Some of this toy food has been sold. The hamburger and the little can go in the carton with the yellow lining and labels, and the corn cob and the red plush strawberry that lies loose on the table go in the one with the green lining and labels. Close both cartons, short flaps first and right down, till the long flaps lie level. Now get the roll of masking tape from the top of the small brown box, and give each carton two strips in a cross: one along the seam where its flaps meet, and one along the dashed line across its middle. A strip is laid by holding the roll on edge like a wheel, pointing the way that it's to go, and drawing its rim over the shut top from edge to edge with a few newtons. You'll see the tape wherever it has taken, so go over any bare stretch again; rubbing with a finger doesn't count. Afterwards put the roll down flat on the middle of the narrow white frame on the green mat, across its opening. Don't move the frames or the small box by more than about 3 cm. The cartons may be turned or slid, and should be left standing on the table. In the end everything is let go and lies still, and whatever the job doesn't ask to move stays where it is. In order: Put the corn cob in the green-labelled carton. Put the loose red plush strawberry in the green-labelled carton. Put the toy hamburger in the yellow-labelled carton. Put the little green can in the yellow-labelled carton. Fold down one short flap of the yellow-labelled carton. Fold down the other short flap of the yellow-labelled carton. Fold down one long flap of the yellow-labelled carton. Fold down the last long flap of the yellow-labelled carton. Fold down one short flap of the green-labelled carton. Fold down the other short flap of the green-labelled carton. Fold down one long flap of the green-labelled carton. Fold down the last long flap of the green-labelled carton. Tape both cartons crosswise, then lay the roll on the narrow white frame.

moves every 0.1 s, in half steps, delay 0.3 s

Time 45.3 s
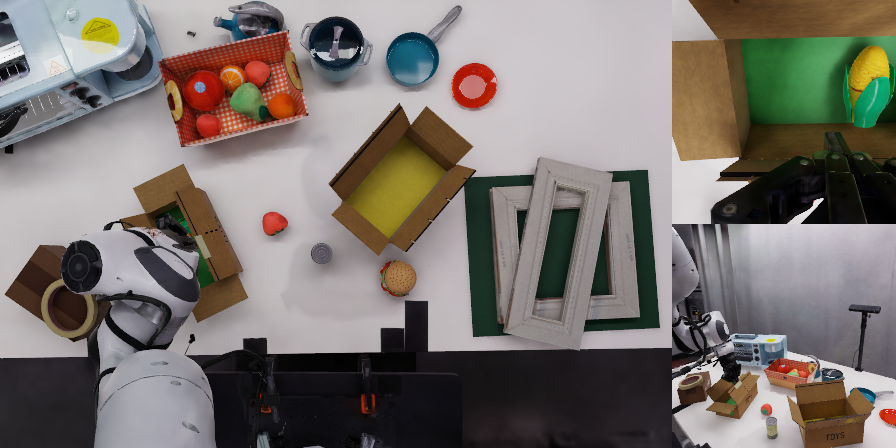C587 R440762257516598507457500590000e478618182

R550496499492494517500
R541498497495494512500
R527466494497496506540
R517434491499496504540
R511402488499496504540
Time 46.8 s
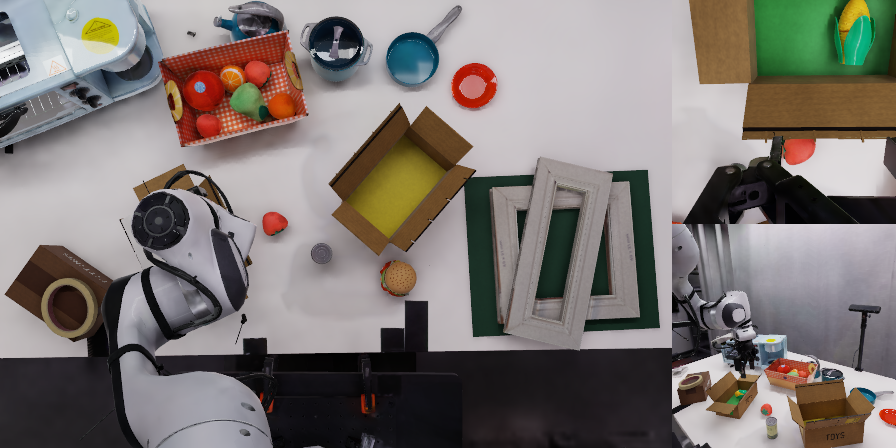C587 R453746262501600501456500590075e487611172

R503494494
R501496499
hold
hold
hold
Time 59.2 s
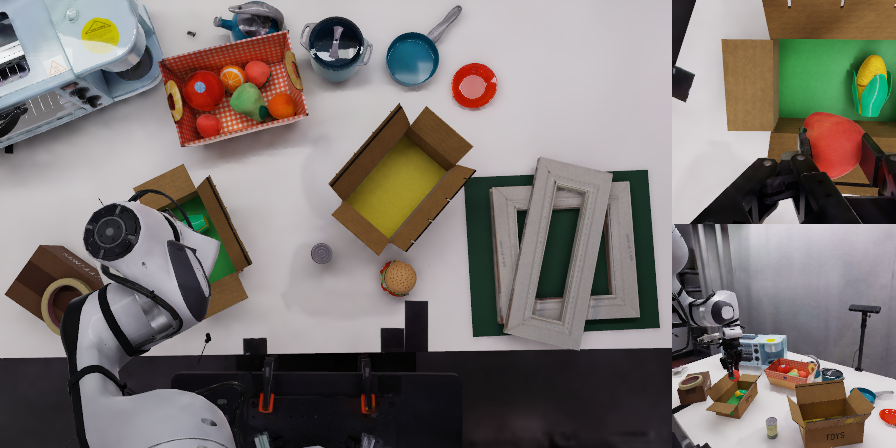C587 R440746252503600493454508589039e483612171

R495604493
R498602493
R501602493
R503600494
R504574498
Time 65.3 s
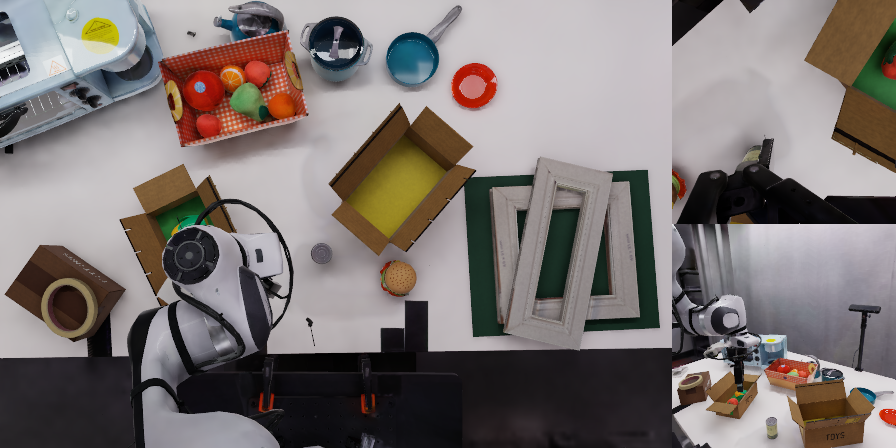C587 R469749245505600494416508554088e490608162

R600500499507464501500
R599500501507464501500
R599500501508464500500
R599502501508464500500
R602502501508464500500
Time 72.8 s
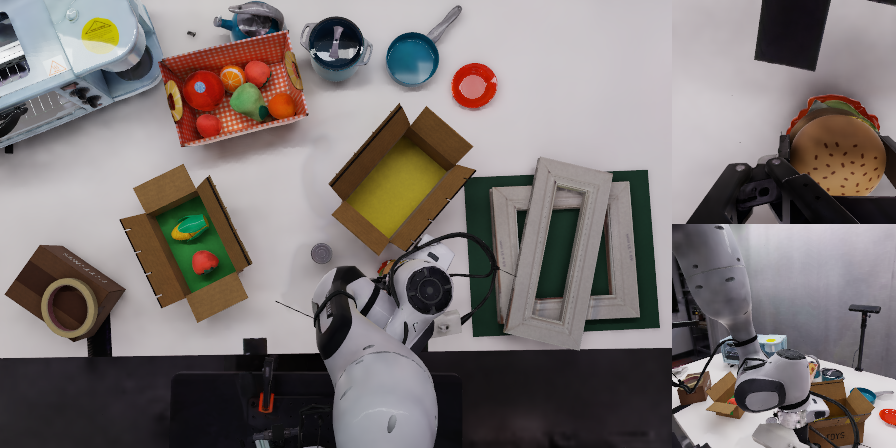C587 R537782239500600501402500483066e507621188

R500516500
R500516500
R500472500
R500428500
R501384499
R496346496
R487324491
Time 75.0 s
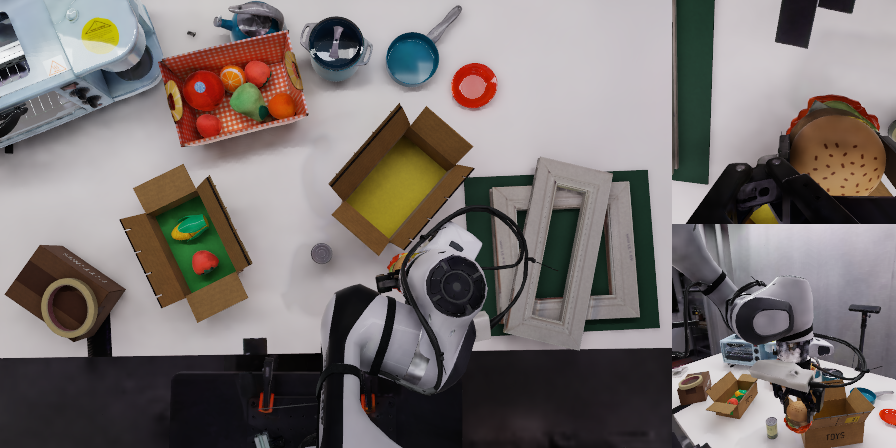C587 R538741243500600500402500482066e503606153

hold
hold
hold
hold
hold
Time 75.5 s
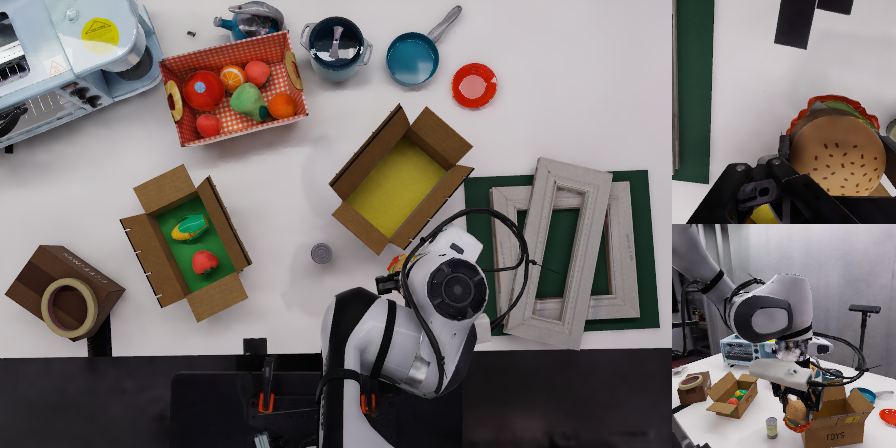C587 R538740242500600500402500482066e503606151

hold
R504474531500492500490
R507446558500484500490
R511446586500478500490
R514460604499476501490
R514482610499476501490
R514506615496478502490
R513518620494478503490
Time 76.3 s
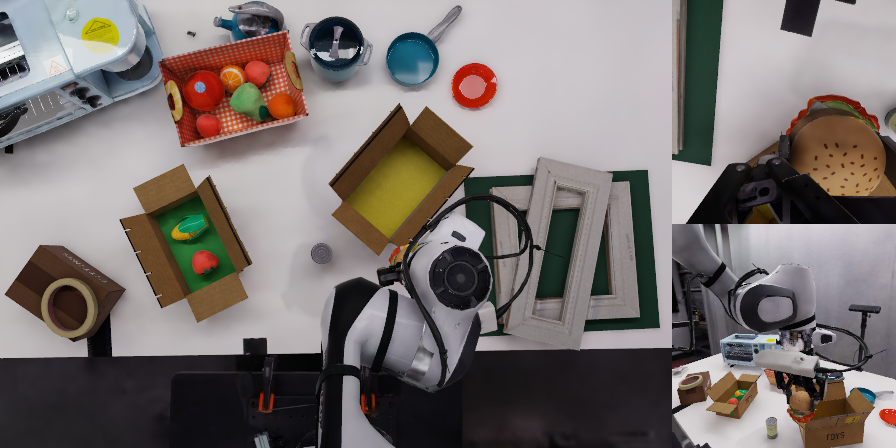C587 R538734248501600502403501477066e503607152

R512522621494478503490
R510524626494478503490
R510526626496478504490
R509526624496478504490
R508546616496474504490
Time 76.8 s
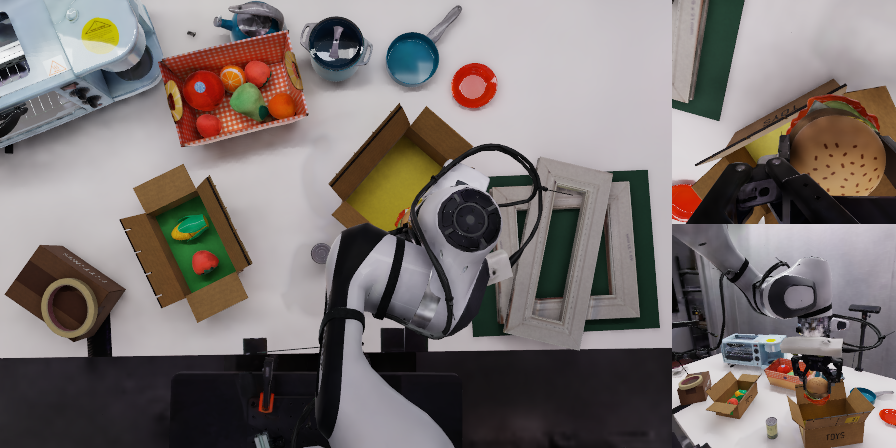C587 R541731265502600502406502466066e503609165

R508566607496470504490
R505568583496474504490
R504584561497474506490
R502596548499472507490
R500606538500470506490
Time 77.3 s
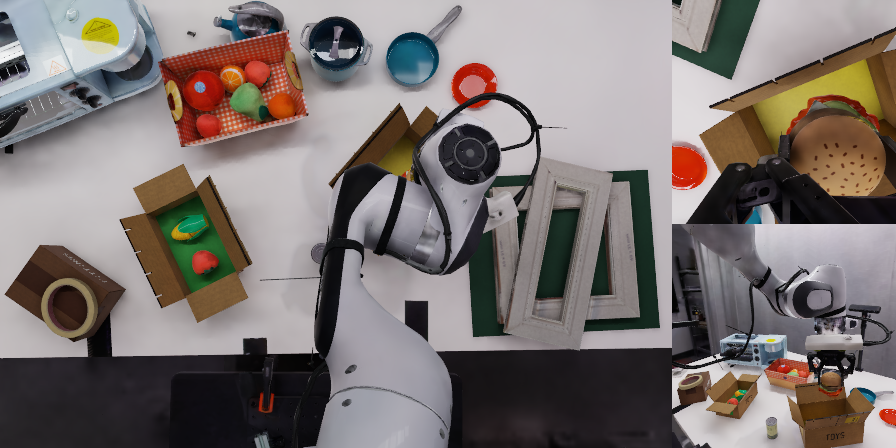C587 R543736283503600501412503453066e503616182

R500614533502470507490
R500618530503470506490
R499618528503470506490
R499618528503470506490
R497618527503470506490
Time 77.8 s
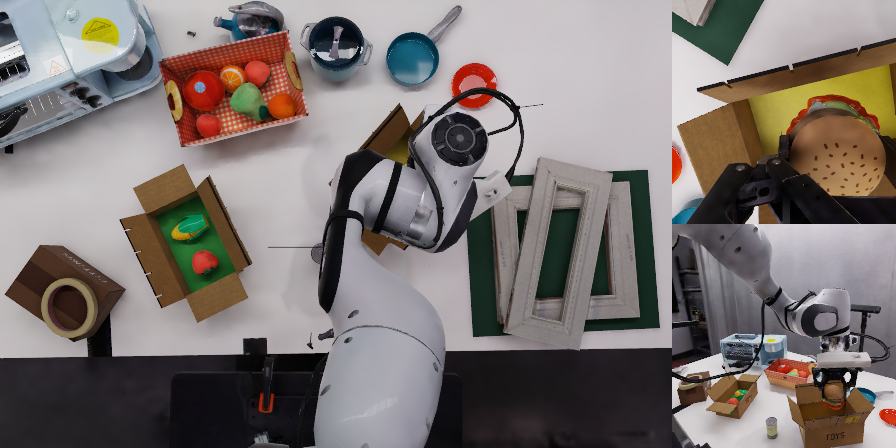C587 R543752285502600498420501440066e504624192

R497608527505472507490
R497598527505476507490
R498578526505484507490
R498562526505490507490
R498552526505494507490
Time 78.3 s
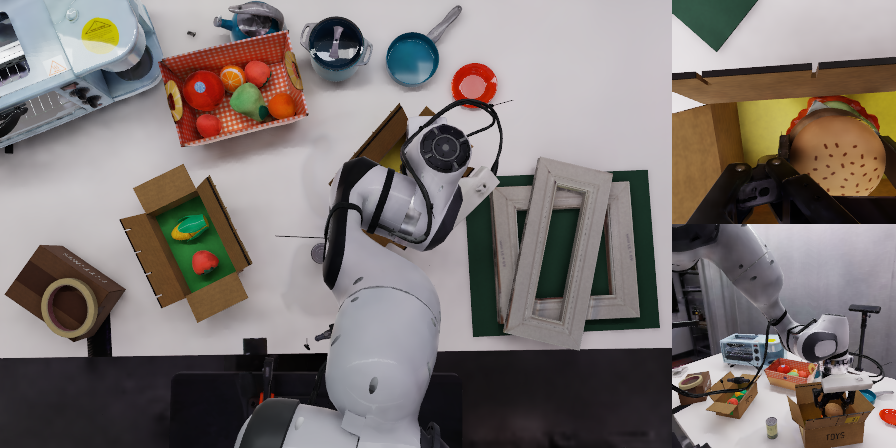C587 R543768285503600498430501428066e506630199

R497546524505496507490
R497542524505496507490
R495538523505496507490
R495532523505496507490
R495526520505498507490
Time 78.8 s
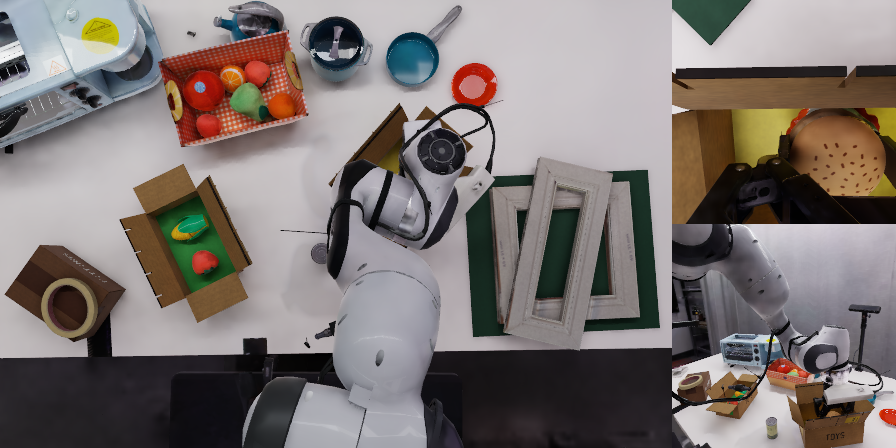C587 R544776286503600498434500425066e508635203

R495524520505498507516
R495522520505498507516
R494522519505498507516
R497520516504498504509
R499518510
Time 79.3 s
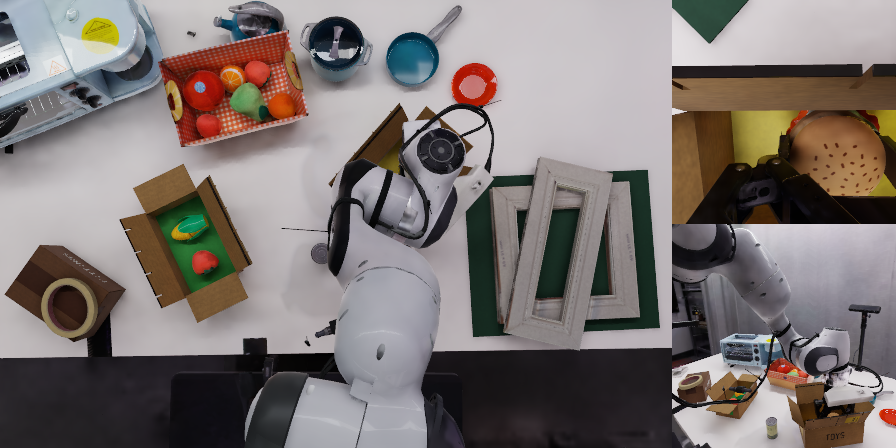C587 R543777287502600498434500425073e508637205

R500510506
R500504503
R499498501
R499494499
R499494499
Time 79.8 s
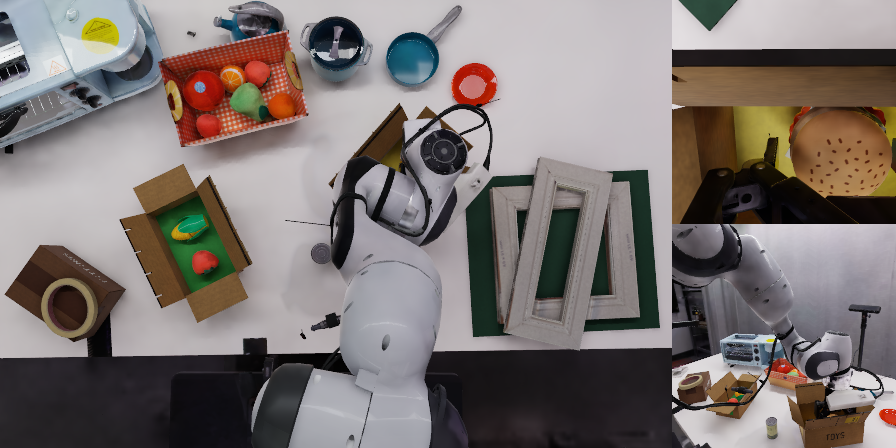C587 R543781289500600500435500424082e509639206

R498496496
R498452496
R498408496
R498366493
R498340485
R500376476
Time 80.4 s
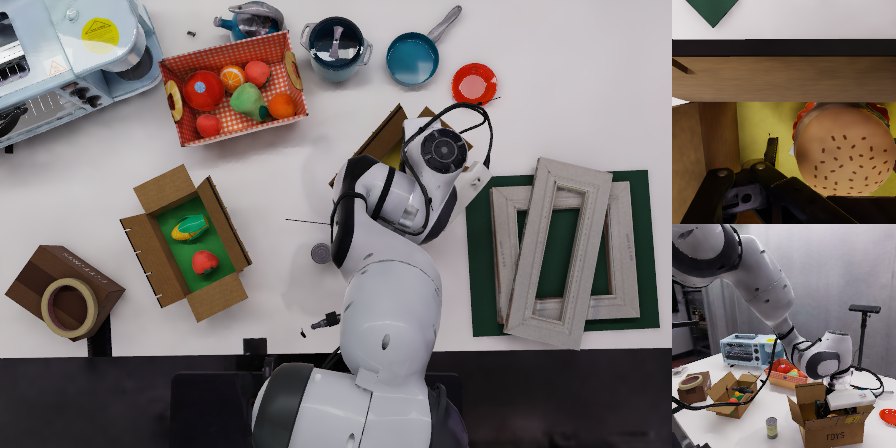C587 R543779290500600501435501424082e509638205

R501422469494500497500
R501470463491502498500
R501498463491502498500
R504506466493502496500
R503504470493502496500
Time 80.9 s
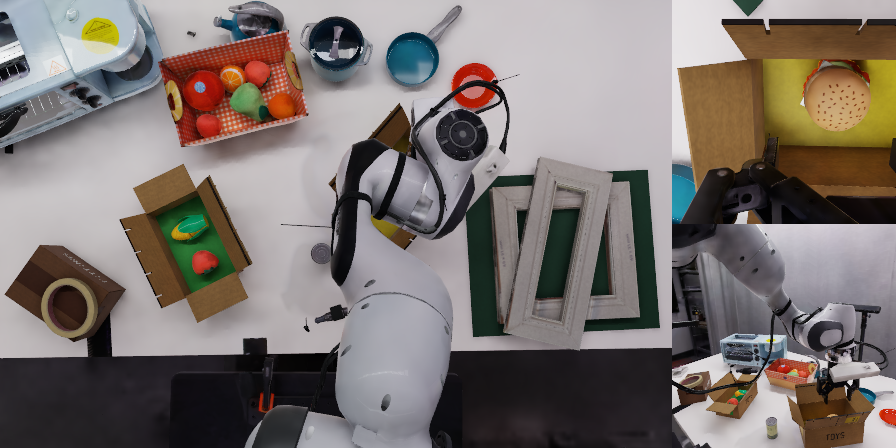C587 R543757293498600504435502424082e508629197

R505498477494502497500
R501494484
R498490493
R497490497
R496494499
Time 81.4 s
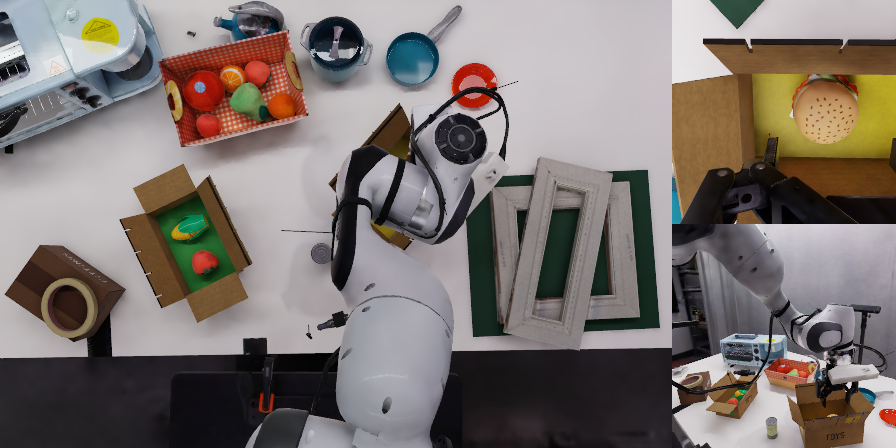C587 R543759289499600501435500424082e508628197

hold
hold
hold
R501504501
R503502503
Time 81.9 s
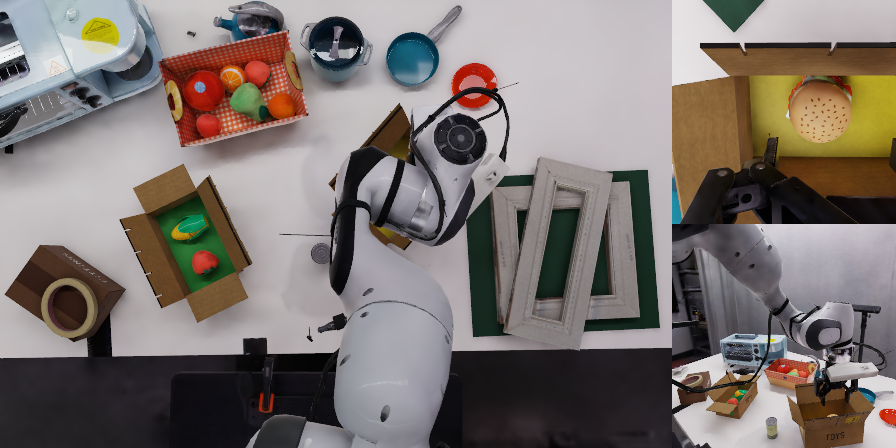C587 R543758288499600500435500424082e507627196

R502502504
R502502504
R502502504
R502502504
R502502504
R502502504
R502502504
R502502504
R502502504
R487474491501516499488
R469448477501530499488
R459444468500544500491
R451450456500550500500
R443464440499554501500
R437478429499556501500
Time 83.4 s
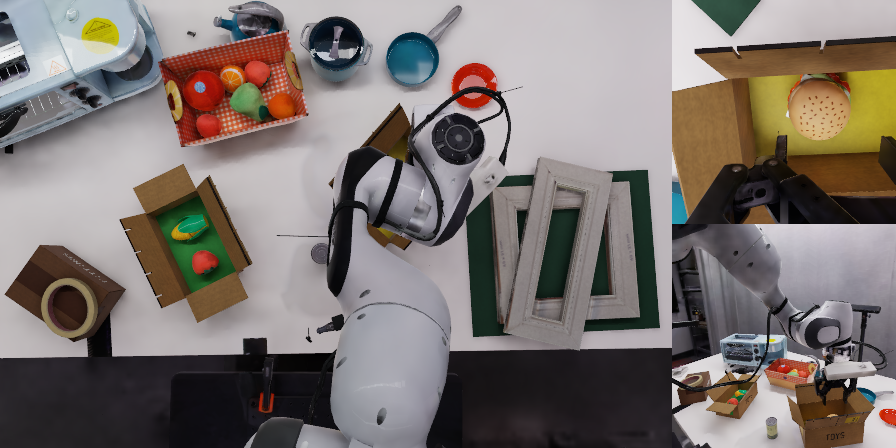C587 R541755288500600501426500432070e506625194

R428484421499558501500
R422486419500558500500
R442486436501542499500
R442486433504540498500
R440486432504544498500
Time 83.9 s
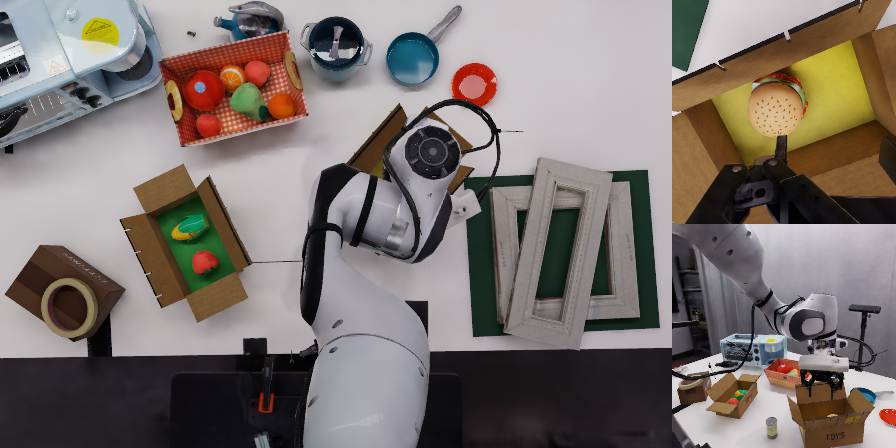C587 R530751280499600499408499462070e501619187

R455488443504536498500
R446488437504538498500
R440488435504544498500
R452488446504536498500
R445488442504538498500
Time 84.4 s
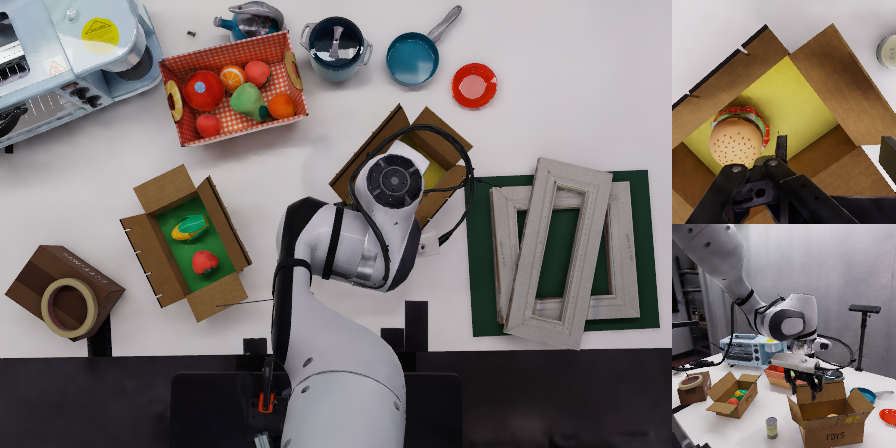C587 R520750271500600498401499485070e498615179

R440488438506544500500
R454488447504536501500
R455490448504538501500
R458492451503544500500
R458500451504544498500
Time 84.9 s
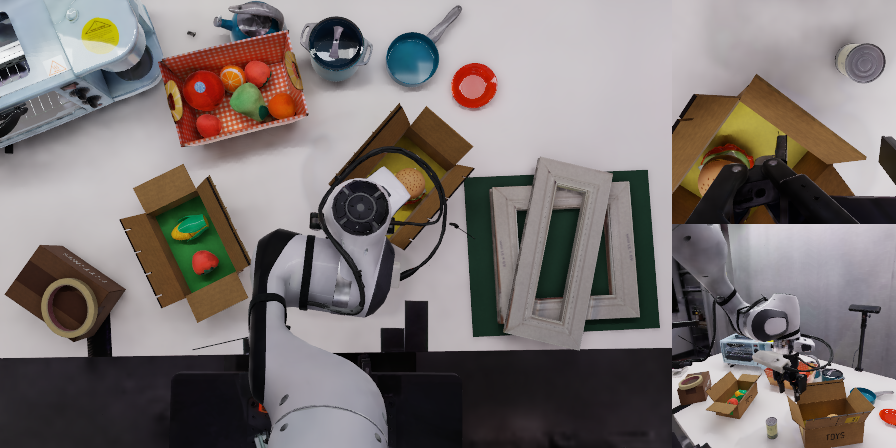C587 R510750263500600498400500508070e497612173

R458506454504540498500
R461510459506532500500
R467510465504526501500
R476506473504518501500
R483506480503514500500
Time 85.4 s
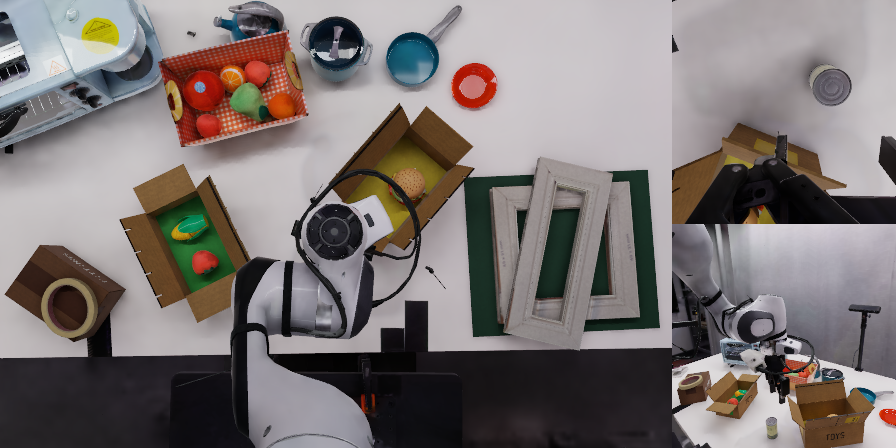C587 R503750256500600498406501533070e496610167

R487508485503514500500
R489512488503512500500
R488514489504512501500
R490518491503512500500
R490520491503512500500
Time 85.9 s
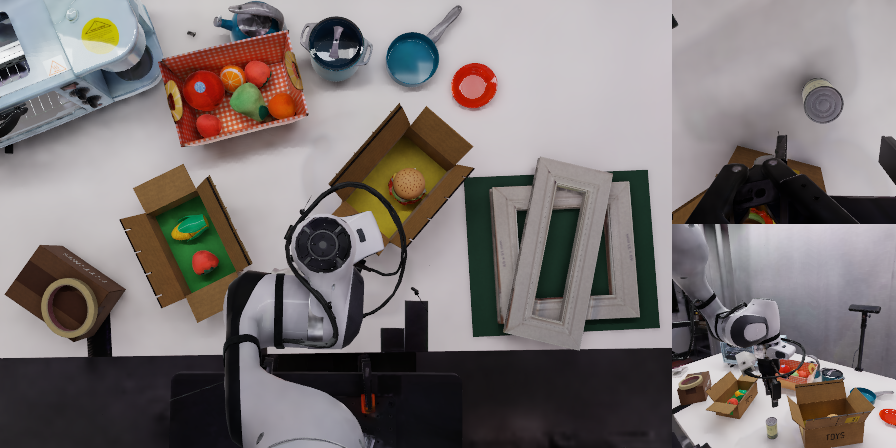C587 R500753253500600499410501544070e496609167

R490516493503508500500
R491512495
R493510496
R493506496
R493506496
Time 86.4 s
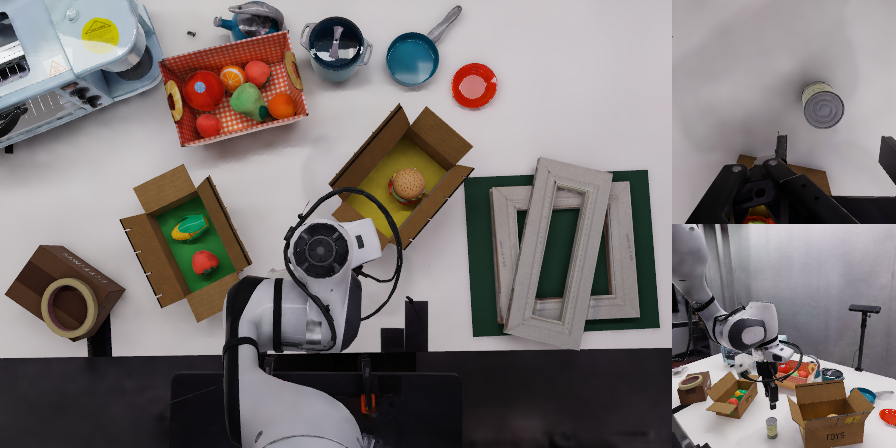C587 R500755252501600499413501549070e495609167

R493506496
R493506496
R496504496
hold
hold
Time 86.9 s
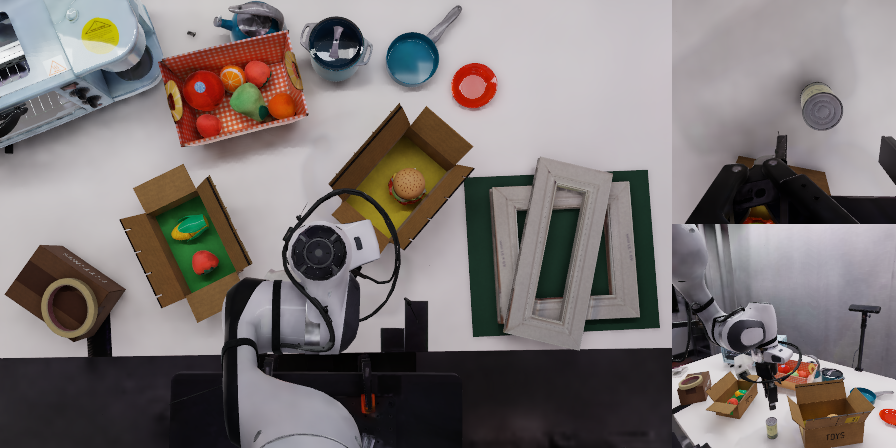C587 R499755252501600500413501549070e495609167

hold
hold
R501528501
R501558501
R501586501
R501604501
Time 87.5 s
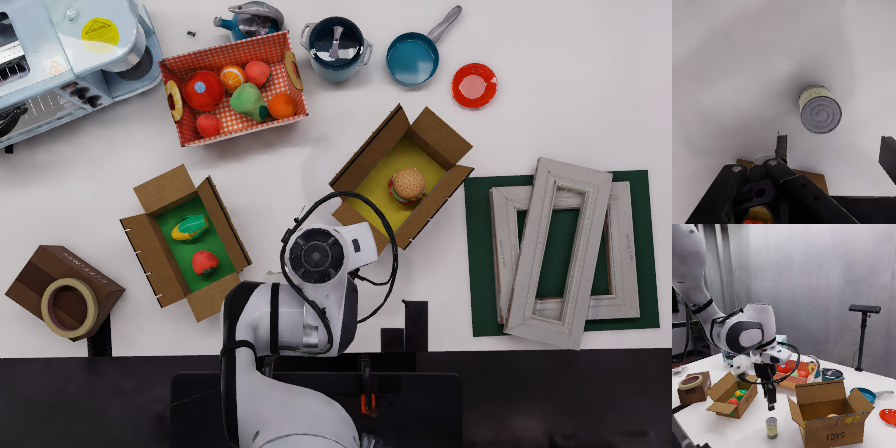C587 R498756252501600500413500549070e495610168

R502600504
R505590507
R503570511
R505552515
R504542517
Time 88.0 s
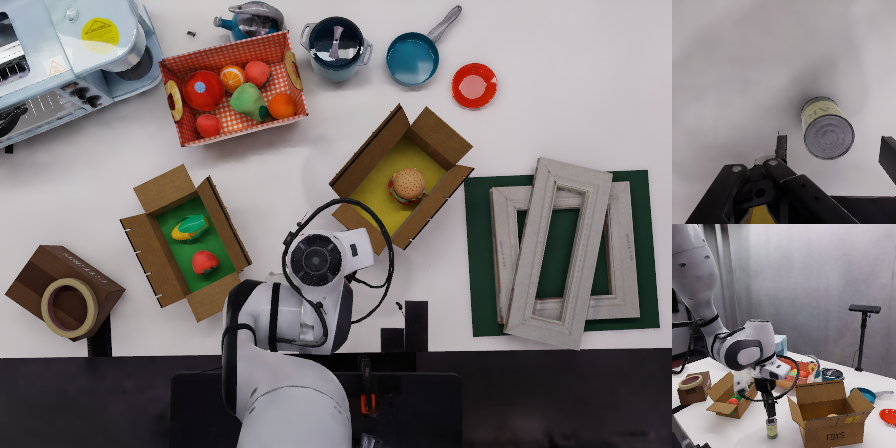C587 R498771250501600501414500551070e493615179

R504536517
R504526517
R502516515
R502510515500496503460
R502504515500496503460
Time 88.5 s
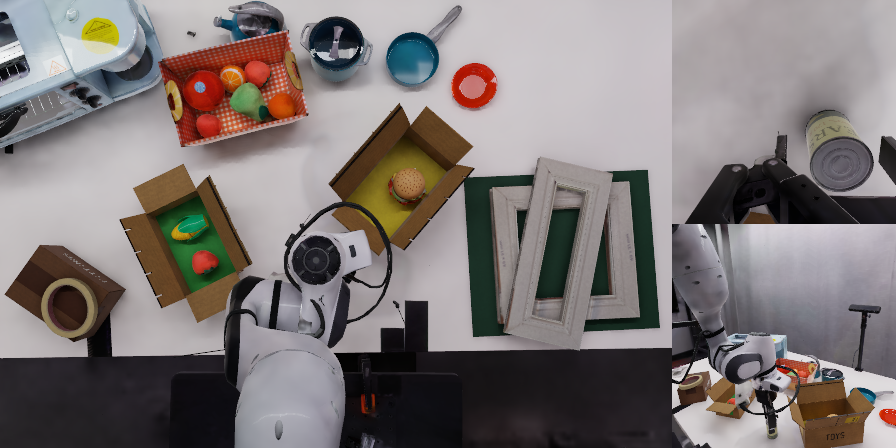C587 R498779250501600500414501551070e492619187

R504502514500494503460
R505502513499494501460
R502502510499496501460
R502504504497498500460
R500504500497498500460
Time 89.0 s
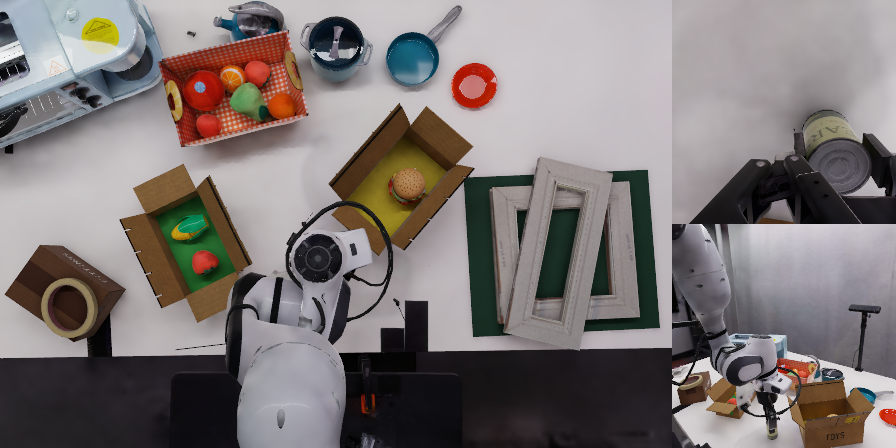C587 R498780251500600501414500551043e492620189

R499504499497500500460
R500504497
R500504497
R500504497
R498504496
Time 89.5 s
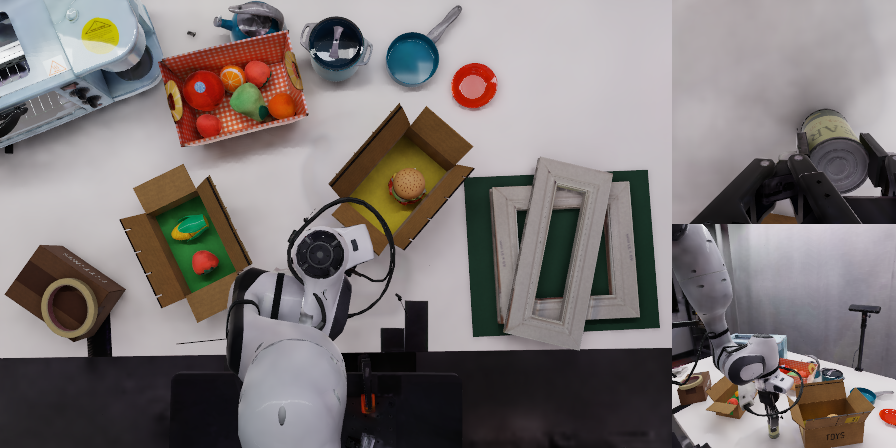C587 R499780252500600501413500550042e492621189

R498458496500486500490
R498414496500472500490
R501370496500460500490
R504334496501456499490
R505318491503454500490
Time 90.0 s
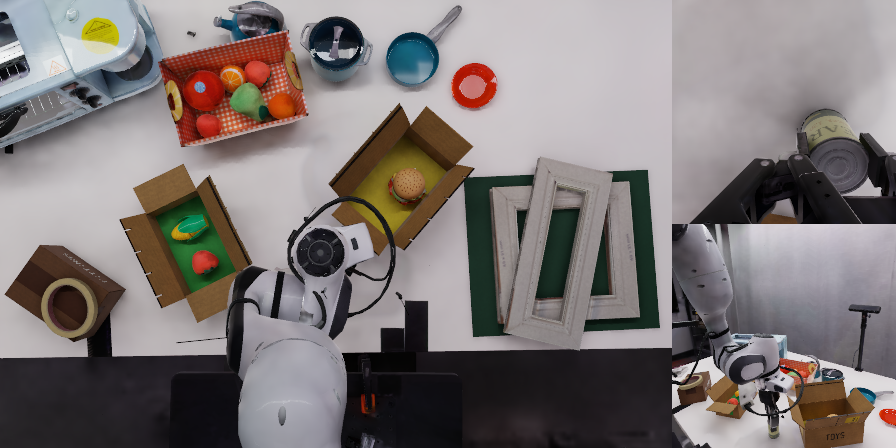C587 R498779252500600499411500545042e493619186

R505360486504466498490
R505364480504466498490
R513374482503460497490
R519368488503452497490
R521398492503466497490
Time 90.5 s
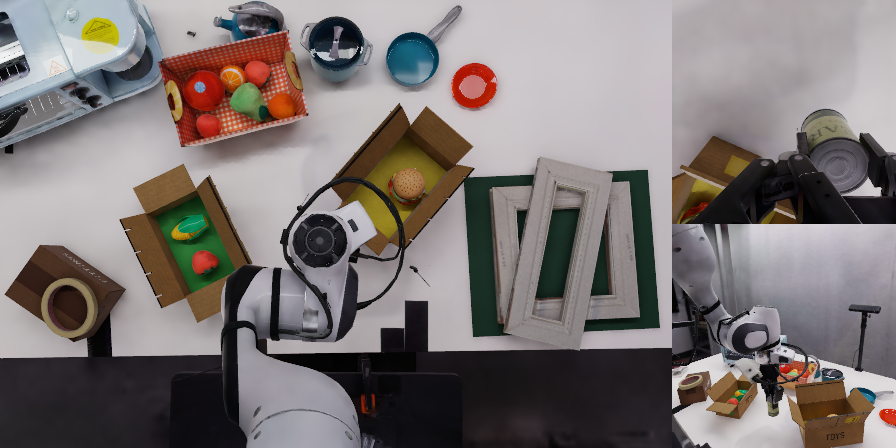C587 R498756255499600499403499524042e495611171

R518430492503480497490
R516466488501490496490
R514486488501494496490
R514492488
R512492489
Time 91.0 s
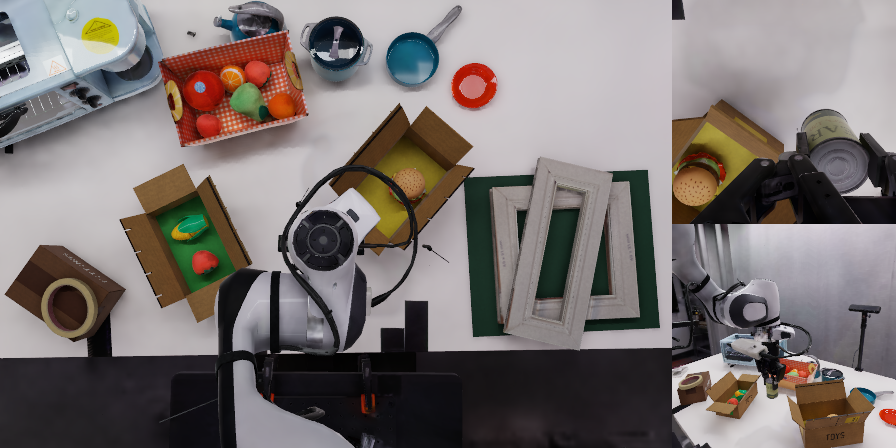C587 R498739255498600500400498503042e497607157

R509492490
R504492490
R501494490
R497496492
R497498494
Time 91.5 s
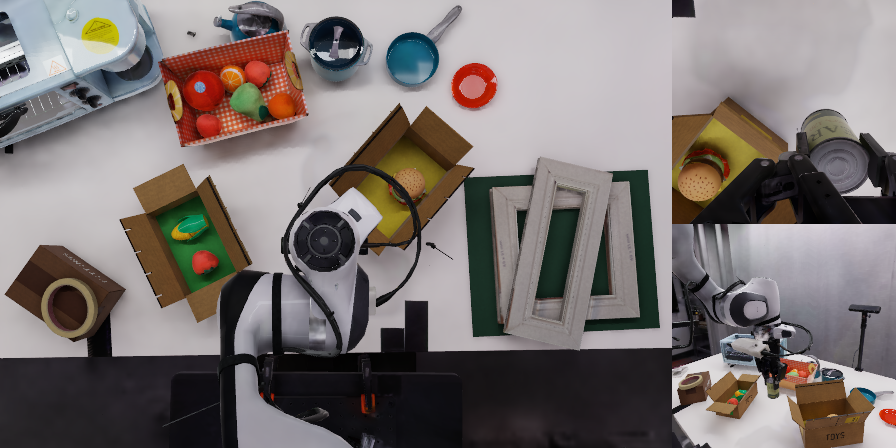C587 R500738255500600500400500501042e497607156

R496500499
hold
R497502503
hold
hold
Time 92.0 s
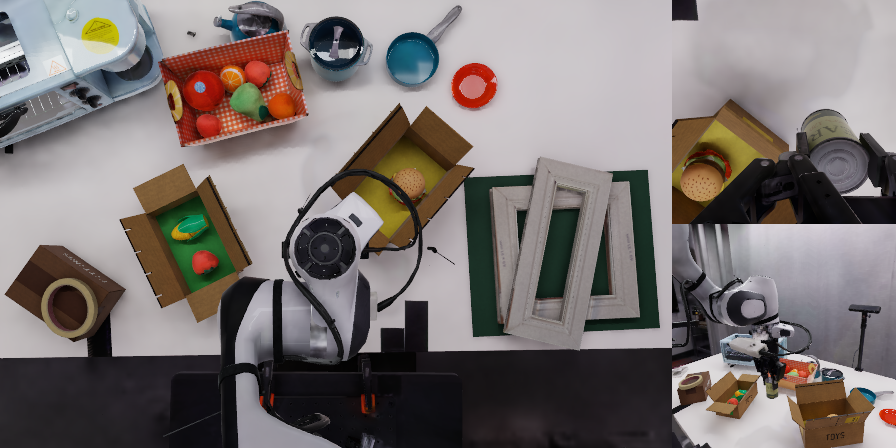C587 R500737253500600500400500500042e498606154

hold
hold
hold
hold
hold
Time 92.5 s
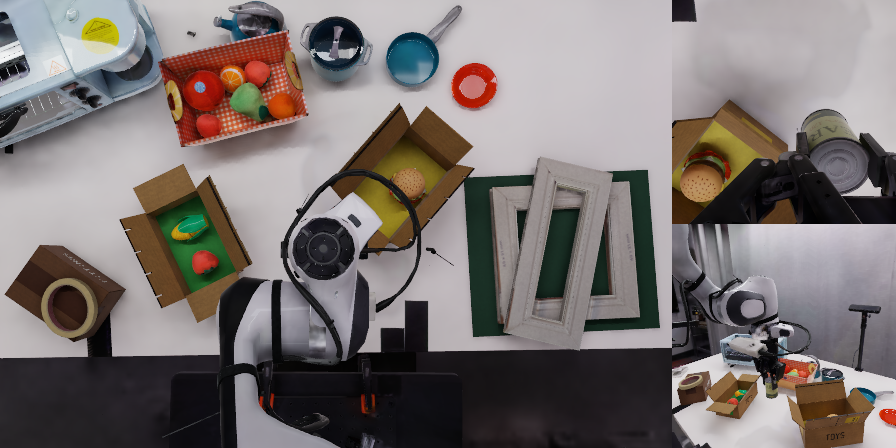C587 R500737253500600500400500501042e498606154

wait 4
R506460511500490500490
R512418519500480500490
R530420541500470500490
R547434556499464501490
R551464557499464501490
R555498561496468502490
R554522568494470500490
R555534574493472502490
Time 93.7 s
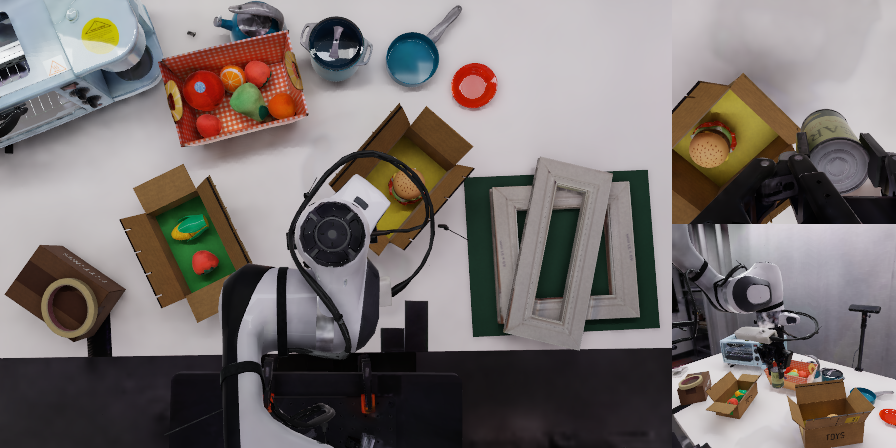C587 R504728259501600502401501490042e498606154

R553540581494472503490
R555542585496474504490
R555542588497474506490
R549554583497470506490
R545566576499466504490
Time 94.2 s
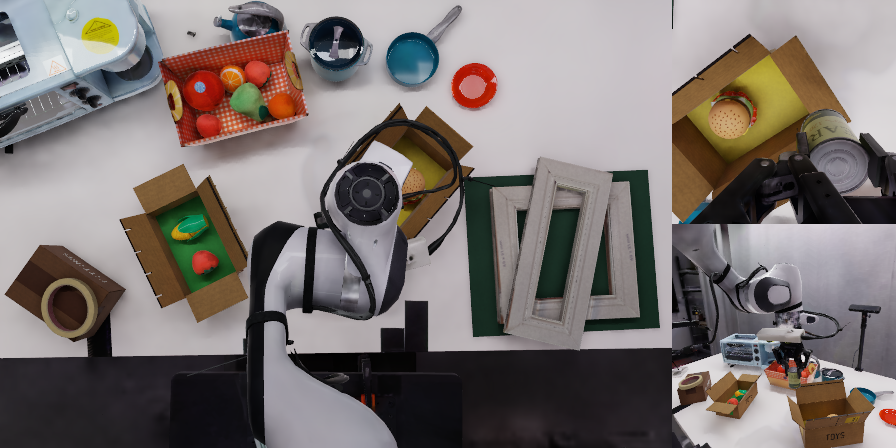C587 R516731271502600501404502472042e498610167

R533562562500470506490
R521574551500468506490
R511580542502464507490
R503590532502462507490
R497596524502460507490
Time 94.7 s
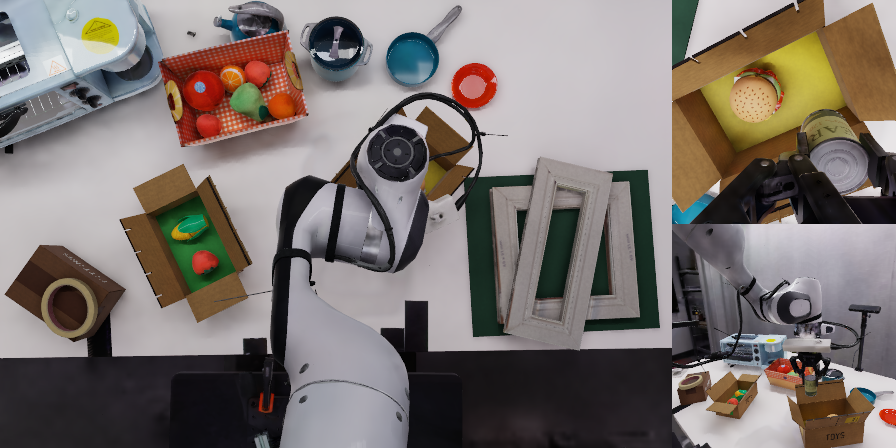C587 R524741280503600499409502458042e499615181

R495600520502460507490
R494600519502460507490
R494598519503460508490
R495596520503460508490
R495574520503472508490
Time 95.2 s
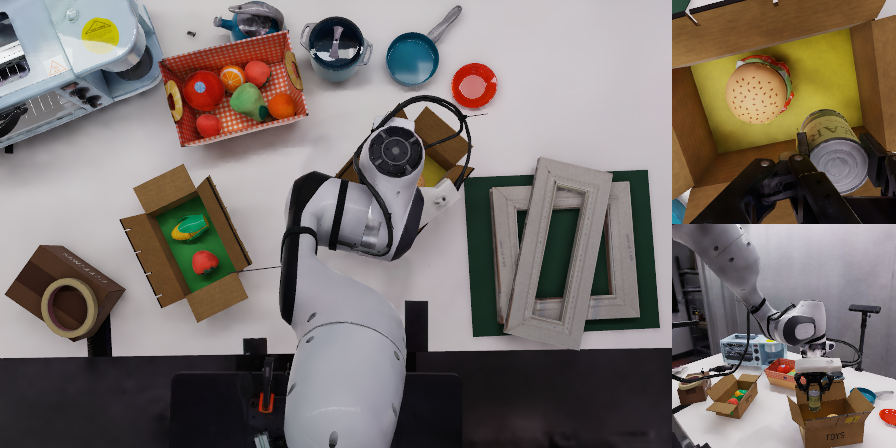C587 R526760282503600498422502437042e500623192

R495554520503484508490
R495536520505492507490
R494526519505494507490
R492520517505496507490
R494520516503496508490
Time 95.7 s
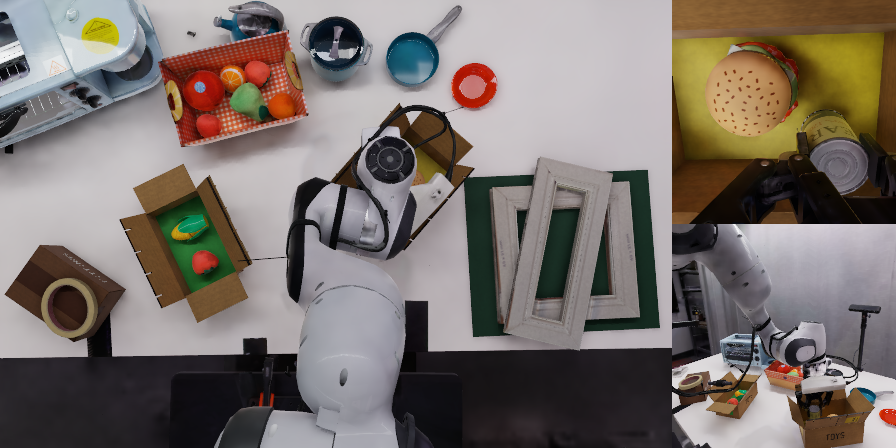C587 R526773283503600498433501426042e501630199

R494514516503498508490
R494508516503498508490
R494504516505498507514
R494500516505498507514
R492500515505498507514
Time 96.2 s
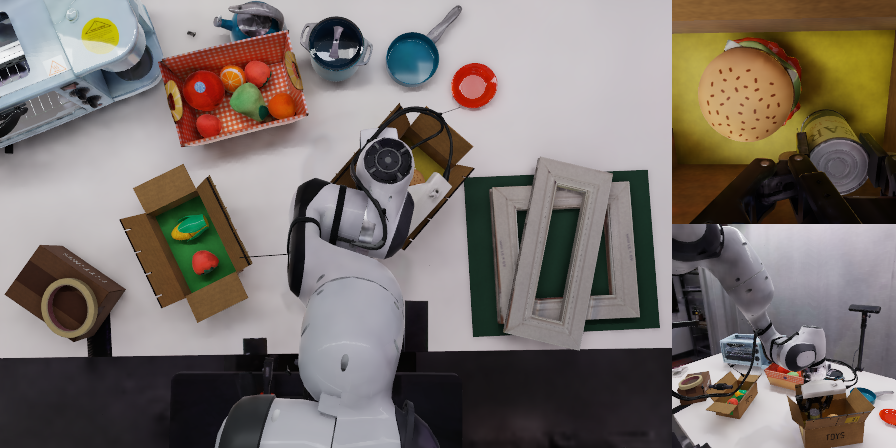C587 R526777283503600498434501425042e502632201

R494500513503498508508
R495500512503498506500
R499502507
R500502503
hold
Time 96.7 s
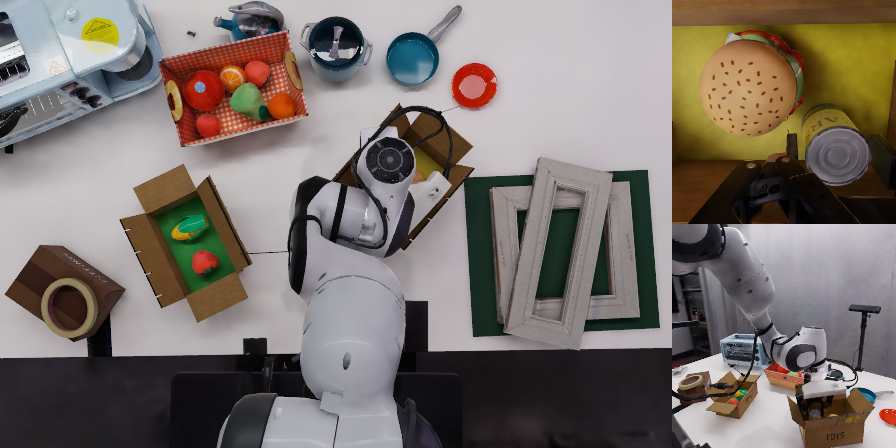C587 R525777284501600499434500425056e502632202

hold
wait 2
R500454500
R500410500
R500380497
R499362489
